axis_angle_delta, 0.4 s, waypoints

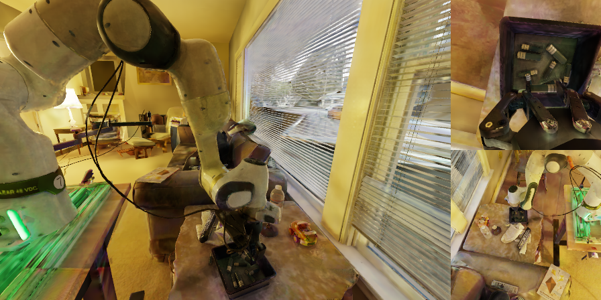R 563 -51 70, 1 -1 -100, -20 98 -1, 50. Camera 357 -489 587, 24 93 -28, 97 -25 2

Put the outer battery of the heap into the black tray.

position: 1.7 0.4 -2.4; rotation: 0.64 0.46 -0.62 0.9; gripper: 1.0
